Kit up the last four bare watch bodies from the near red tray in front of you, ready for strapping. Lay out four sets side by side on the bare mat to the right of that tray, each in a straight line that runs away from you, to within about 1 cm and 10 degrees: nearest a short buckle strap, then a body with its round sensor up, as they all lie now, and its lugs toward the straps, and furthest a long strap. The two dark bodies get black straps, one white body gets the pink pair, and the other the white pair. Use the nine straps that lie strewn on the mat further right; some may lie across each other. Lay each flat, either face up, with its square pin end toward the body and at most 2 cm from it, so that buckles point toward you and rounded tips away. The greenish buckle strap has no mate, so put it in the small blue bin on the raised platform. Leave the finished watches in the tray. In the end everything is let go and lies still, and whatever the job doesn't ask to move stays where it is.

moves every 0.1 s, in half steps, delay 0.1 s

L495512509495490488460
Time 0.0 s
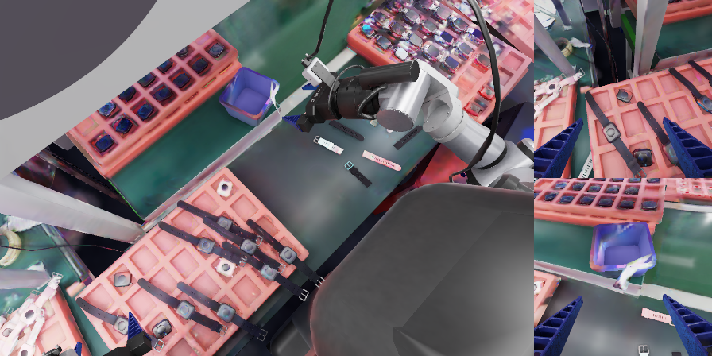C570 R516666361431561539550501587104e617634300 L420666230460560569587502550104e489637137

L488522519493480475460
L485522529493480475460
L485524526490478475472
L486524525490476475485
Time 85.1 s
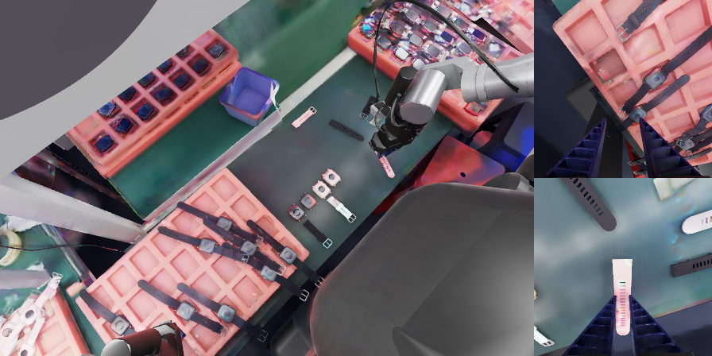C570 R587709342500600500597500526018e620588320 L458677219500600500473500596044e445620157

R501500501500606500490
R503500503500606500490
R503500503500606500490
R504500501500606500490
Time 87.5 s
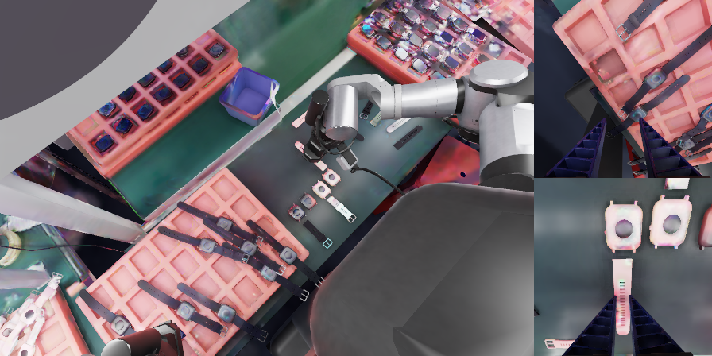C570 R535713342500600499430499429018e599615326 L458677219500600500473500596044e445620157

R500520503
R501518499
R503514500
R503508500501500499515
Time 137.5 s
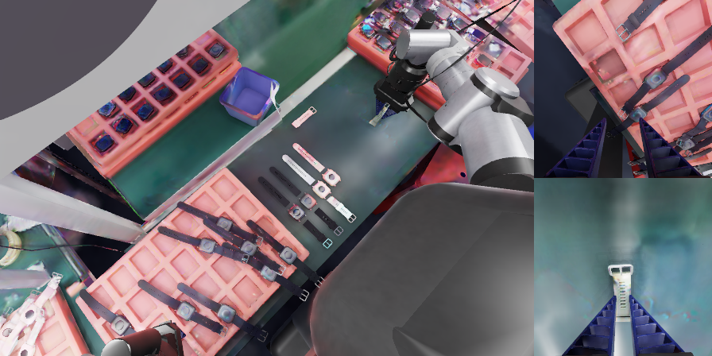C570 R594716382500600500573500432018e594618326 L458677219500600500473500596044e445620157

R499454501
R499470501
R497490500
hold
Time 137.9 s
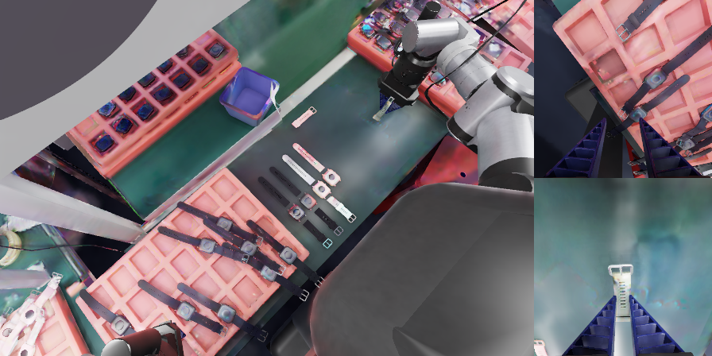C570 R594709382500600500573500432018e601616325 L458677219500600500473500596044e445620157

hold
R476486497501490501490
R454476497503478505490
R439468499505470507490
R439466496505470507490
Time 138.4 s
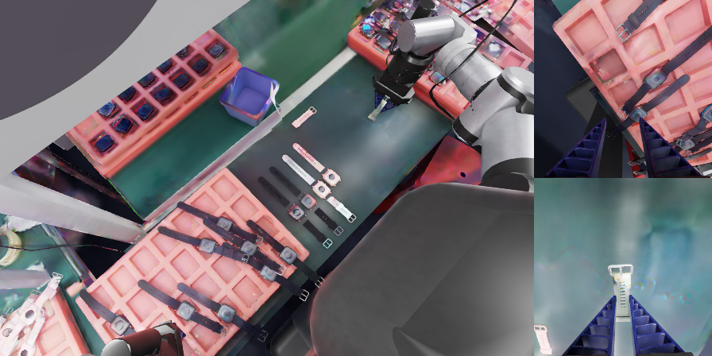C570 R588706382498600501580503440018e603615324 L458677219500600500473500596044e445620157

R433464497505468507490
R436464497506468505490
R433464497507468507490
R433464497507468507490
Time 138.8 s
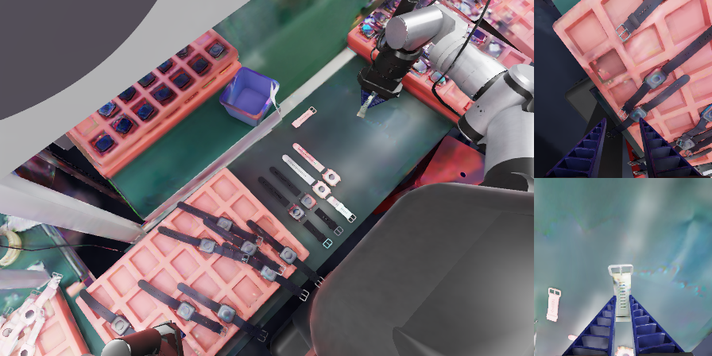C570 R575700381493600504591508459018e605614324 L458677219500600500473500596044e445620157

R433464497506468505490
R430462497507468507490
R433464497507468507490
R436464494507468504490
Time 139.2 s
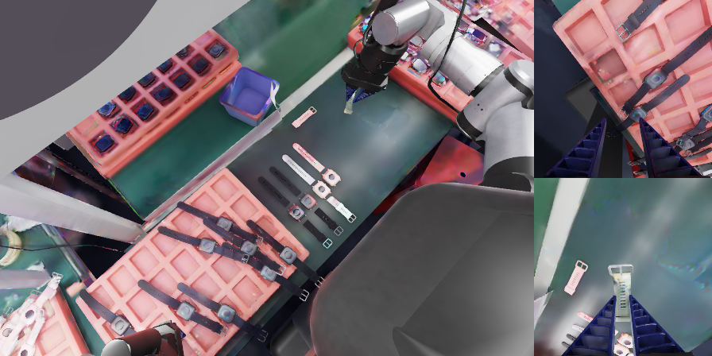C570 R561693381487599506597514481018e603612326 L458677219500600500473500596044e445620157

R433464494509470505490
R432466495509468505490
R433466494509468505490
R433464494509468505490
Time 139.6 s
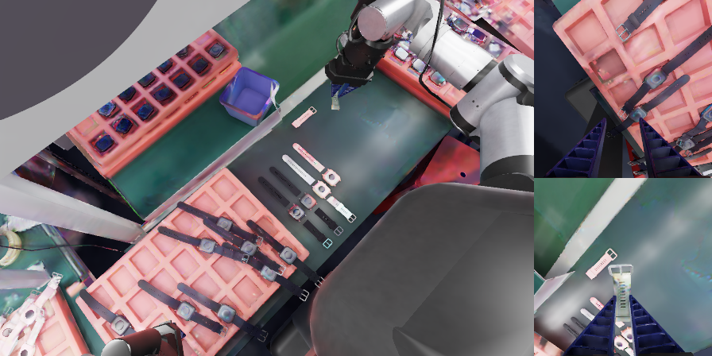C570 R548686380482598509598518504018e600611327 L458677219500600500473500596044e445620157

R435464495510468504490
R433464494510470504490
R433466494510470504490
R433466494513470503490
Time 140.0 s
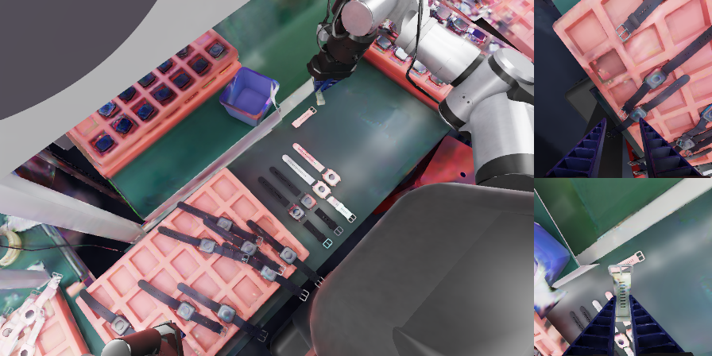C570 R533678379476596511593520529018e593610330 L458677219500600500473500596044e445620157

R433464494513470503490
R434464492512468505490
R435466495513470503490
R435466495511472502490
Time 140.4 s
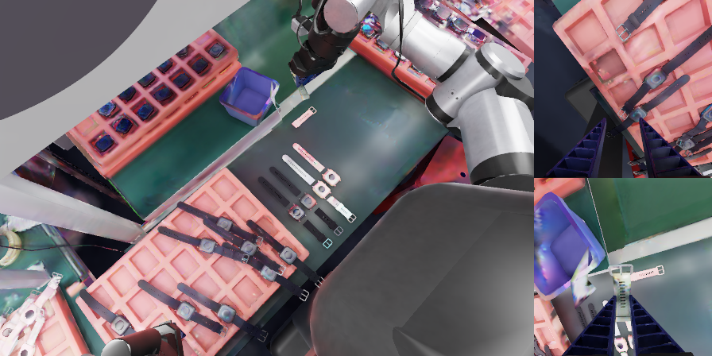C570 R521672379471595514586519548018e588609331 L458677219500600500473500596044e445620157

R434464492511470502490
R437464495514470502490
R437466495514472502490
R435466495514472502490
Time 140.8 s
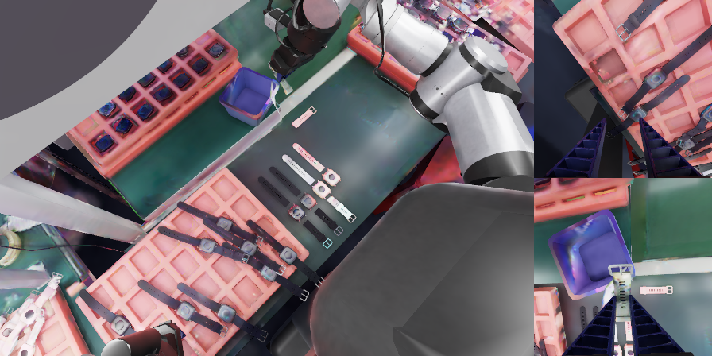C570 R508664378466593516573515567018e580607332 L458677219500600500473500596044e445620157

R435470495514470502490
R433474494516470503490
R440506495516472503490
R450534496514474502490
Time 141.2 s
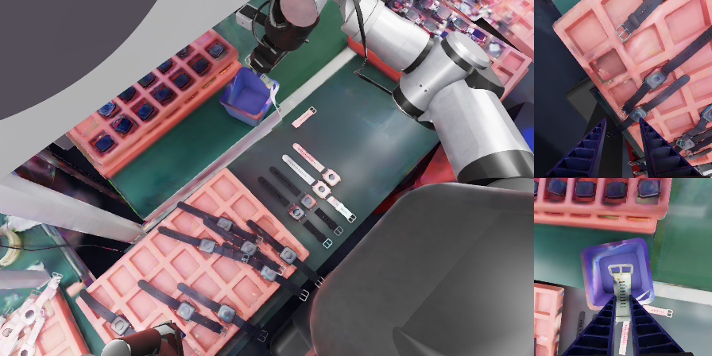C570 R494659378461590518556508582018e572606333 L458677219500600500473500596044e445620157

R474560496508482500490
R494570498506490500490
R505578497504494498490
R504578496503494500490
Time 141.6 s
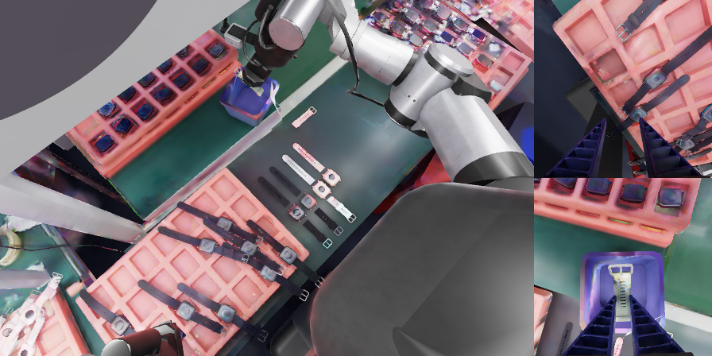C570 R489671378458589520546502589018e569611331 L458677219500600500473500596044e445620157

R501574496503494500490
R504570496
R504552496500496500490
R504538498
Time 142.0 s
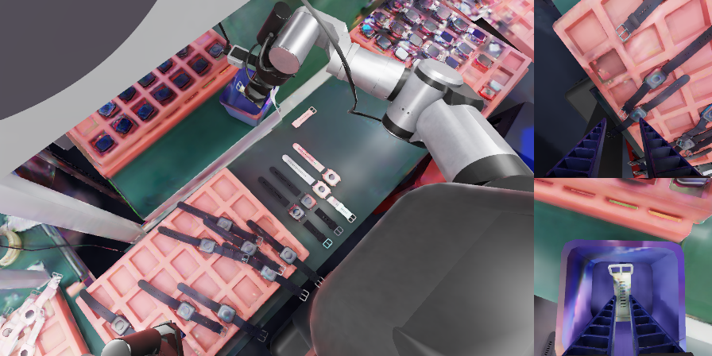C570 R489685377457588520542500591018e570617329 L458677219500600500473500596044e445620157

R501518499500500500514e498516493
R501508496500500500511
R500500497500500500508
hold
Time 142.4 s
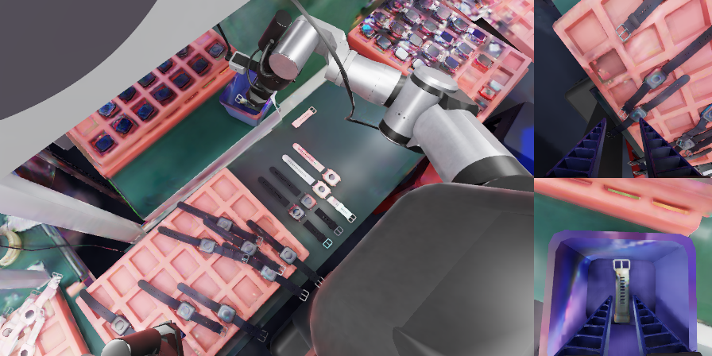C570 R489688378457588520542500591028e569619328 L458677219500600500473500596044e445620157

hold
hold
R500482497
R501468499
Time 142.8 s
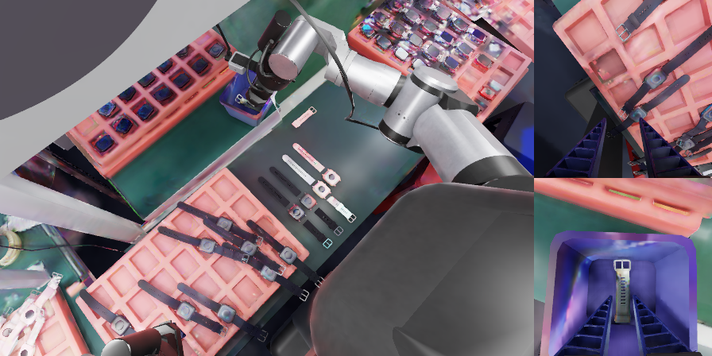C570 R489688377458589520542500591028e569618328 L458677219500600500473500596044e445620157

R499450501
R497440500
R496436502
R496438502
